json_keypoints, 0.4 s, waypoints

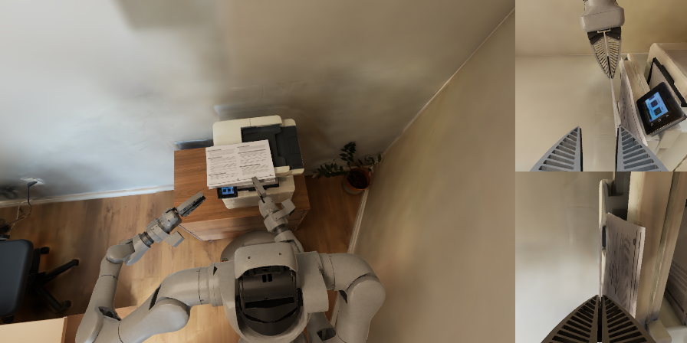R 401 2 369, 93 33 -16, -16 0 -99, 1. L 338 230 397, 57 -82 0, 0 0 -100, 42. Camera -5 8 1465, 38 -2 -93, -10 -100 -2
{"right": {"points": [289.4, -36.8, 387.7, 403.0, 2.3, 379.2, 399.5, 2.3, 358.6]}, "left": {"points": [268.7, 328.6, 396.9, 337.7, 230.3, 366.2, 337.6, 230.5, 428.6]}}

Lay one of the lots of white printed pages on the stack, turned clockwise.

{"right": {"points": [289.8, -37.1, 388.5, 403.8, 0.6, 378.9, 400.4, 0.6, 359.2]}, "left": {"points": [268.8, 328.7, 397.0, 337.9, 230.3, 365.6, 337.7, 230.6, 429.6]}}
